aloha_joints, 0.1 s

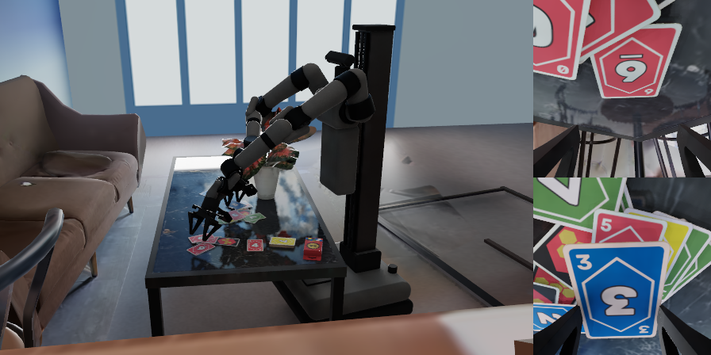R joints -52 27 -76 -102 -35 45 -76, 424 -38 62, 7 -12 -99, 91 42 1, 54. L joints -69 2 -110 -26 -28 -12 -29, 615 186 56, 48 24 -85, -43 90 1, 68. Camera 924 1693 820, -33 -88 -34, -94 35 0
[-1.199, 0.032, -1.924, -0.456, -0.493, -0.215, -0.505, 0.76, -0.901, 0.467, -1.326, -1.773, -0.612, 0.778, -1.335, 0.60]

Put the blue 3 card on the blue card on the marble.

[-1.199, 0.032, -1.924, -0.456, -0.493, -0.215, -0.505, 0.76, -0.907, 0.466, -1.324, -1.770, -0.606, 0.792, -1.350, 0.56]
